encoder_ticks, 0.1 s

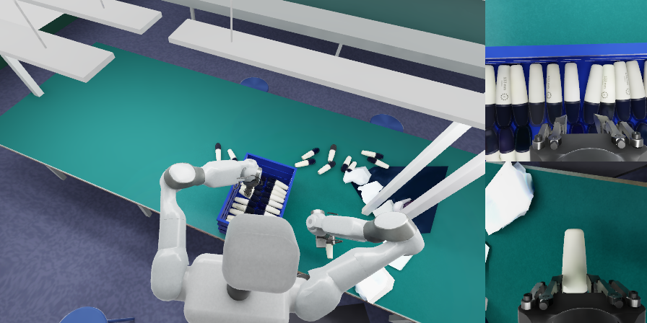R joints 66 38 -144 119 -34 20 -57, 306 -447 110, 1 -44 -90, 0 90 -44, 34. L joints -38 -80 93 -75 141 -37 -51, 535 -13 157, 8 -2 -100, 97 -25 8, 43. Camera -108 1 1444, 55 3 -83, 9 -100 3
2799,2475,413,3397,1657,2274,1401,34,1620,1142,3103,1198,3648,1633,1466,43

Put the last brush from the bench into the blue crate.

2805,2477,414,3399,1661,2278,1399,20,1608,1139,3111,1194,3639,1636,1469,43
